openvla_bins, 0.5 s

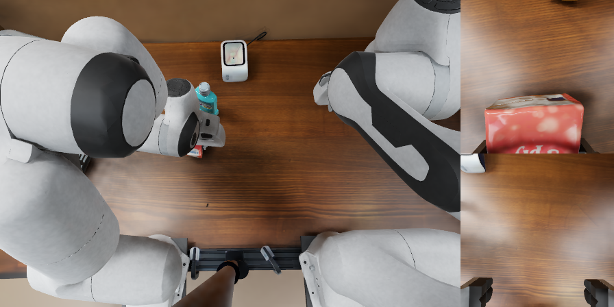R 274 -106 639, 1 34 94, 100 -3 0, 78. L -113 -25 913, 4 45 89, 99 9 -9, 44. Camera 896, -1 -32 -95

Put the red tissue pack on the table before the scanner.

128 128 128 128 128 128 255 128 131 138 128 128 128 112
